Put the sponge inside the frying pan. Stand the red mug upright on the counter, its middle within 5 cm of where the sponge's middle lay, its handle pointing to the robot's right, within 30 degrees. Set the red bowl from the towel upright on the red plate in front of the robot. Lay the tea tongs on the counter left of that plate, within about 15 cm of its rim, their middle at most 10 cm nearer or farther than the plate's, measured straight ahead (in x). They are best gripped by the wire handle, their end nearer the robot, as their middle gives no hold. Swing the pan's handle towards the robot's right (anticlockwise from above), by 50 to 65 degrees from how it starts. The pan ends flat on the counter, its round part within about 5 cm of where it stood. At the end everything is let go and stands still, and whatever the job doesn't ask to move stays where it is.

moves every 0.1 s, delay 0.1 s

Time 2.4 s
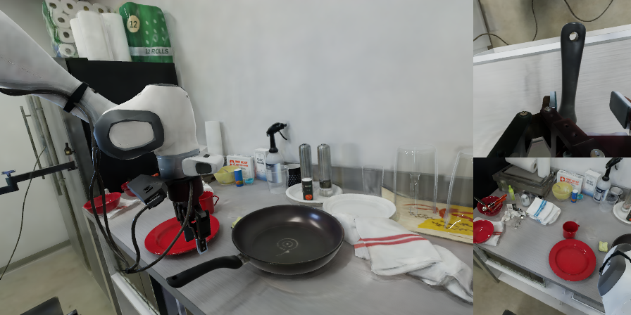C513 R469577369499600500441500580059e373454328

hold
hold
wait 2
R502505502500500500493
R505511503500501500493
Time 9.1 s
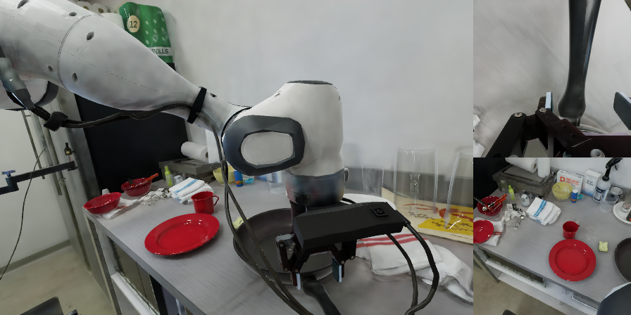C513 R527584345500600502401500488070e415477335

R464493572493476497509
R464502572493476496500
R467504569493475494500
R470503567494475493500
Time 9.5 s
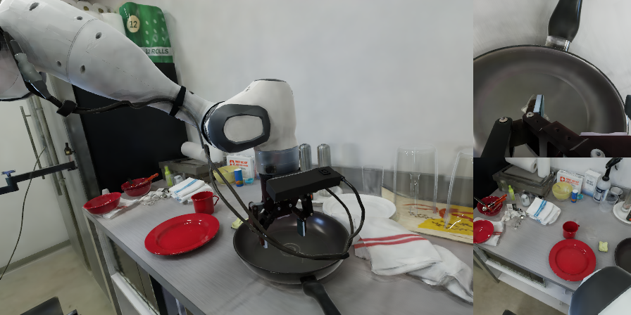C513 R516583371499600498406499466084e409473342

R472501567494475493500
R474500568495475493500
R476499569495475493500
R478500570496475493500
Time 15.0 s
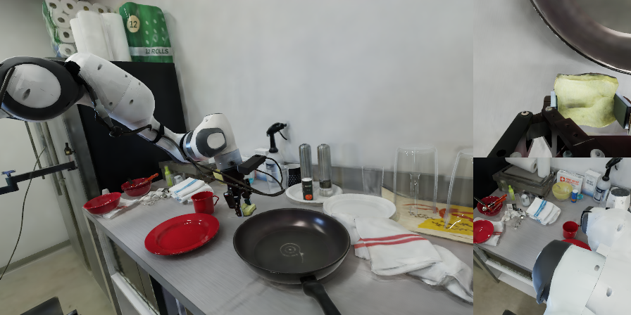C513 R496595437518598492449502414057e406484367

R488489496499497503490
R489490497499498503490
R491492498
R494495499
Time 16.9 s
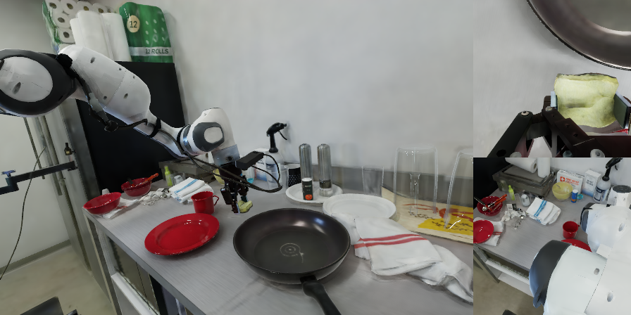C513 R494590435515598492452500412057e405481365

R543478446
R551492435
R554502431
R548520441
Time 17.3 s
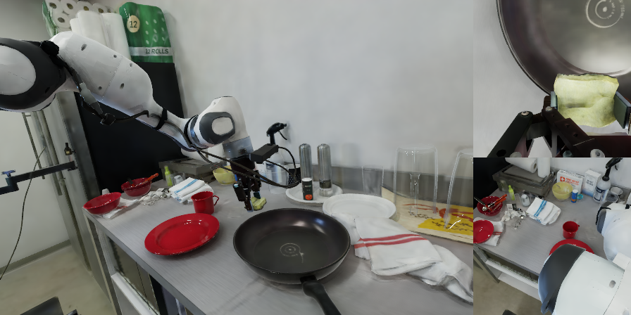C513 R507584420515599492451500413057e407479359

R543534454
R532548474
R524556489
R516552500
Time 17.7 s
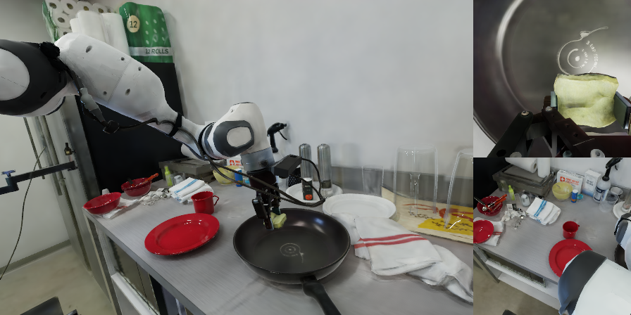C513 R517593403513599491451499413057e413482355

R512544505
R511530506
R511518505
R511508504
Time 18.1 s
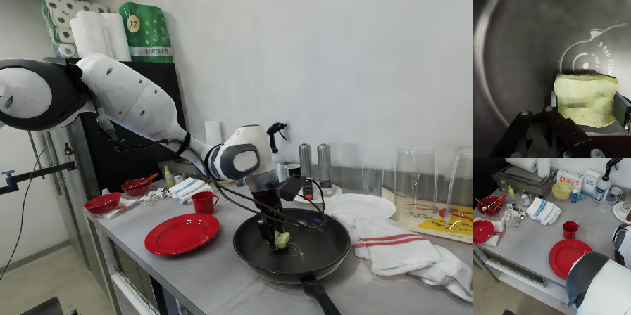C513 R518606403513599491451499413057e417488356

R511503503
R510501502
R510501502
R509502502
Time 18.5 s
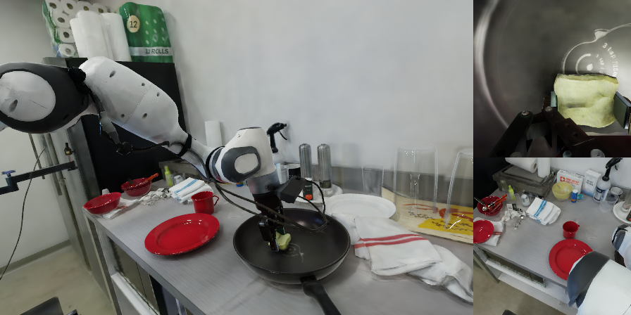C513 R519607404513599492451499413057e418490357

R509502502
R508503502
R505503502
R503502502
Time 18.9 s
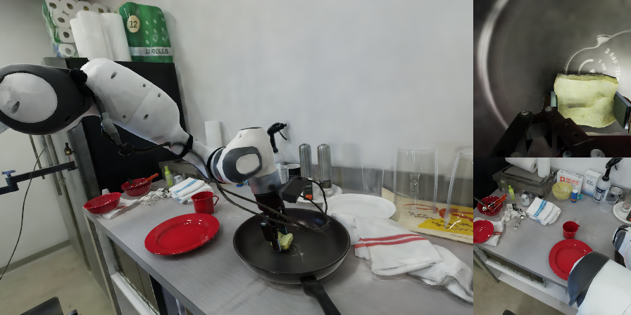C513 R520607404514599492451500413057e418490357

hold
hold
hold
hold
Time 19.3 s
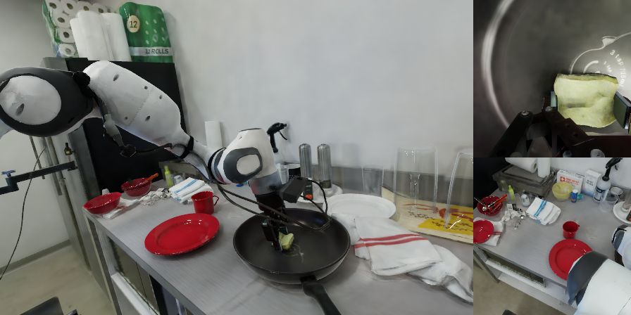C513 R521608404515598491452500412057e419491358

R499499498
R499499499
R498499499
R498499499
R498499499
R498499499
R498499499500501500525
R498498499500500500525
R497493500500500500525
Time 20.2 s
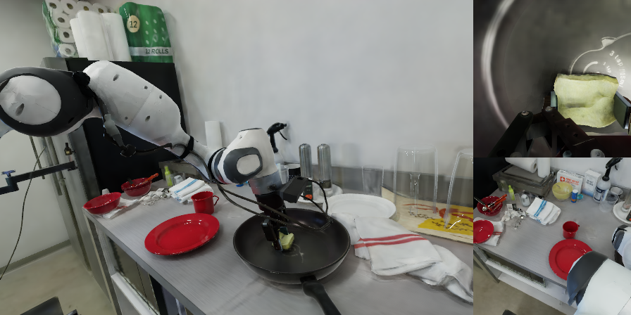C513 R521608404515598491451500413060e419491358

R496488500500500500519
R494473501500500500510
R491460502
R483442506
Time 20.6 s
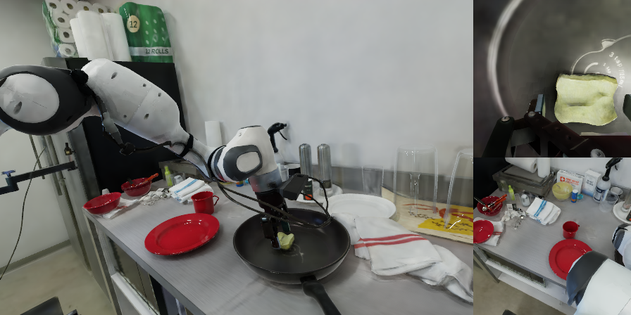C513 R522605405516598492451501413082e418490358

R475429508500501502500
R457432521501505503460
R441441532502509504460
R426464544504512504461
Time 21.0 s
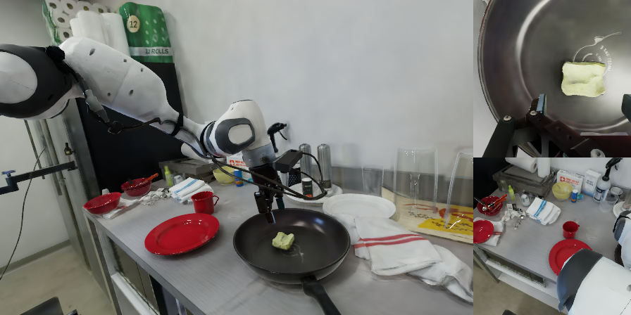C513 R519586410518598493449503414075e412482357

R419484550504514504471
R417497551504515504480
R419502550504516504489
R422502550505516504500
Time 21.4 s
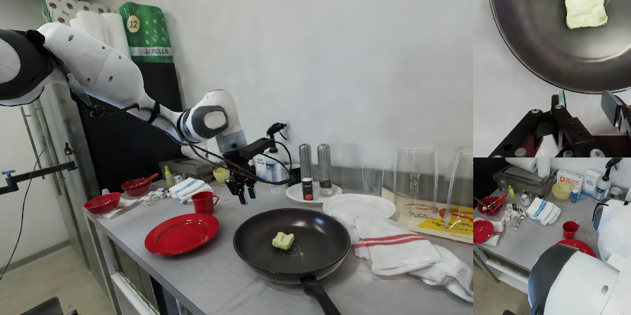C513 R498579427515599495438505422041e402475359

R425500550506517503500
R427499551506517502500
R428498552507517502500
R428498552507516501500
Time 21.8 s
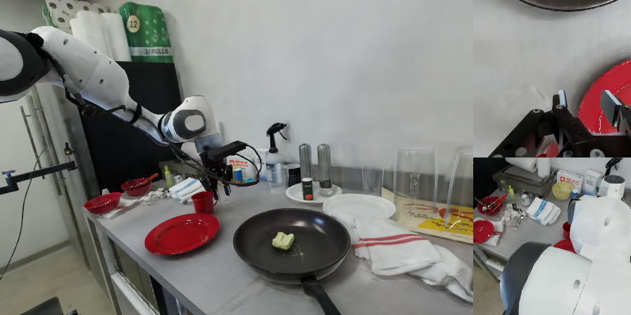C513 R476580444512599497425507434040e395472363

R430498552507516501500
R435498548506515501500
R441498544506514502500
R452499536505512502500
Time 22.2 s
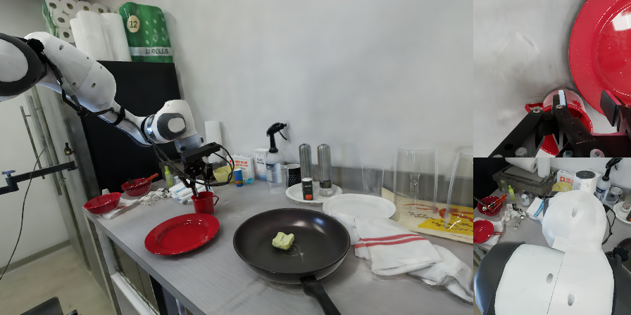C513 R455580461511599501416510447040e388471367

R461499529504510501500
R474500521503507501500
R482500515503505501500
R491501509502503501500
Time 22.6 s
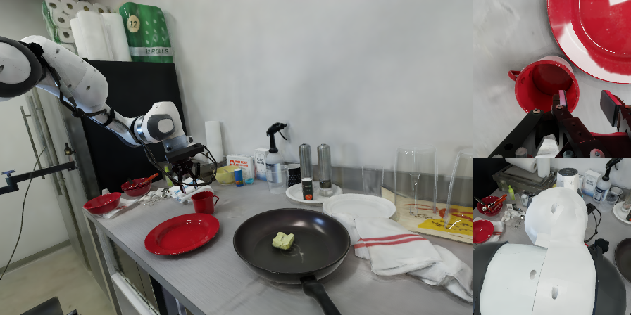C513 R443580470511599503411511456040e385471369

R496501505
R498501504
R498501504
R498501504
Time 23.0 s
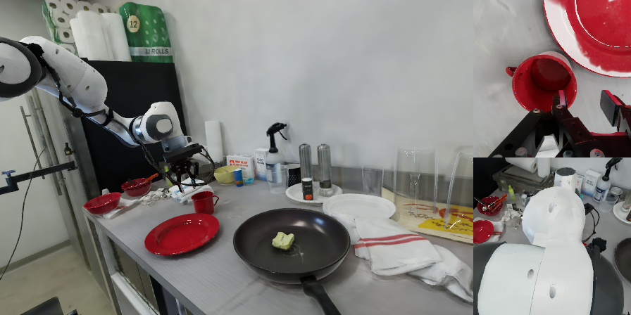C513 R442580471511599504410511458040e384471370

R498501504
R499501503
R499501503
R500501502
hold
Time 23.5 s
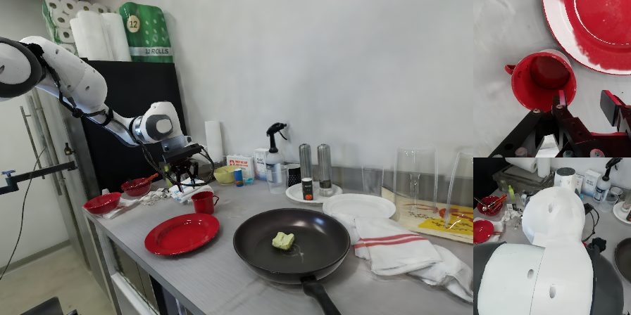C513 R441580472510599504410511458040e384471370

hold
hold
hold
hold
hold
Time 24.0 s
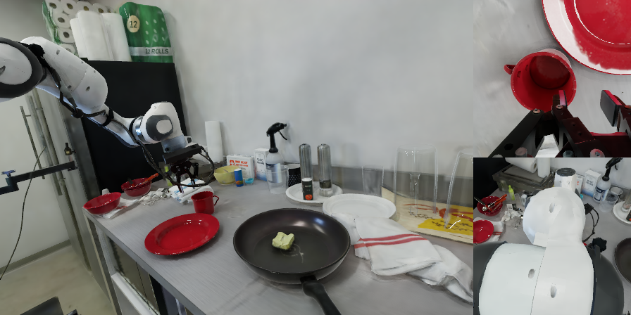C513 R441580472510599505410511458040e384471370

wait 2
R500505501
R501511502
R503524503
R504535505
